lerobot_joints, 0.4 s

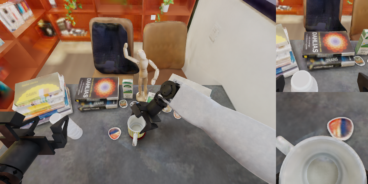R joints -30 -28 53 73 5 7 75, 494 -34 89, -32 62 -72, 89 46 0, 79. L joints -31 4 2 -127 5 27 0, 446 227 259, 93 -4 -36, -4 -100 2, 89. Camera 286 -26 606, 60 -3 -80, -3 -100 1
{"right_j1.pos": -29.7, "right_j2.pos": -28.5, "right_j3.pos": 53.2, "right_j4.pos": 72.8, "right_j5.pos": 4.5, "right_j6.pos": 6.9, "right_j7.pos": 75.2, "right_grip.pos": 88, "left_j1.pos": -31.2, "left_j2.pos": 4.0, "left_j3.pos": 1.9, "left_j4.pos": -126.5, "left_j5.pos": 5.3, "left_j6.pos": 26.7, "left_j7.pos": 0.3, "left_grip.pos": 99}

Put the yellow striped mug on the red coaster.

{"right_j1.pos": -29.5, "right_j2.pos": -27.8, "right_j3.pos": 53.6, "right_j4.pos": 70.7, "right_j5.pos": 5.2, "right_j6.pos": 8.0, "right_j7.pos": 74.5, "right_grip.pos": 48, "left_j1.pos": -31.0, "left_j2.pos": 4.1, "left_j3.pos": 2.1, "left_j4.pos": -126.7, "left_j5.pos": 5.5, "left_j6.pos": 27.1, "left_j7.pos": 0.4, "left_grip.pos": 99}
